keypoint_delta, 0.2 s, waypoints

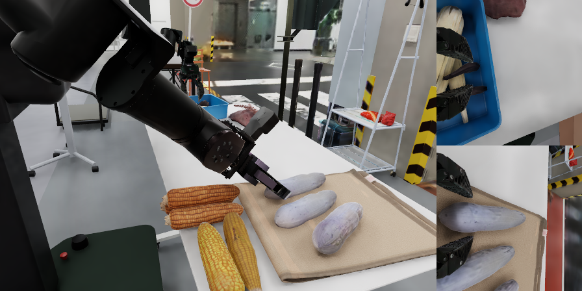R 164 405 656, 66 66 36, 44 4 -90, 69. L -108 337 1285, 16 82 -55, -96 0 -28, 42. Camera 426, 0 40 92, 100 0 0

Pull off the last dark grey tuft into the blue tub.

R480446492499498505503498497 L483451495494500500502501502
